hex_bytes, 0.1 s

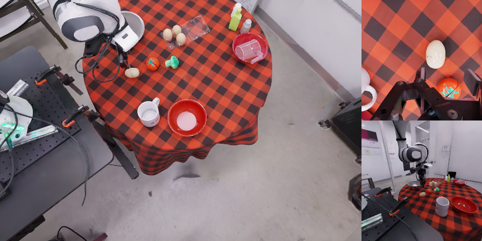R -205 763 490, 2 100 1, -4 -1 100, 62. Camera 882, 2 96 29, 100 -2 0

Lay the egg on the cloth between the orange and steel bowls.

8008008008008008004D4
